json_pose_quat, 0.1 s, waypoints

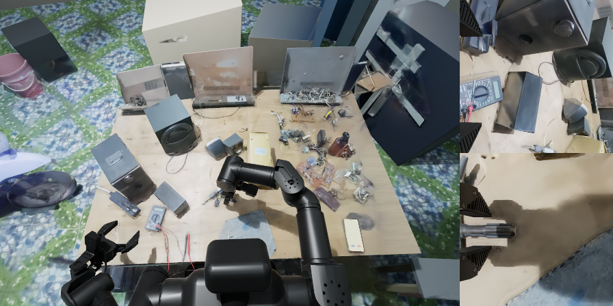R 425 5 26, 3 7 -100, -93 37 0, 41. L 272 444 156, 75 -33 -58, -41 -91 -1, 108. Camera 43 11 1182, 49 -2 -87, -4 -100 0
{"right": {"position": [0.425, 0.005, 0.026], "rotation": [0.030, -0.561, 0.827, 0.021], "gripper": 0.041}, "left": {"position": [0.272, 0.444, 0.156], "rotation": [0.090, 0.868, -0.189, 0.451], "gripper": 0.108}}

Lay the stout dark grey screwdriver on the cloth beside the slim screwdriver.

{"right": {"position": [0.425, 0.005, 0.024], "rotation": [0.029, -0.561, 0.827, 0.018], "gripper": 0.008}}
